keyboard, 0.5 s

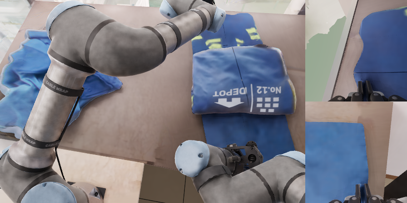R 232 711 95, 61 79 3, 5 -1 -100, 10. L 219 712 759, 49 84 21, 5 21 -98, 9. Camera 757, -8 90 43, 100 8 0

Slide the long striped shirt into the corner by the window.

R> d10 r1 s3 e2 x10 L> d29 s4 i2 e2 l1 x9
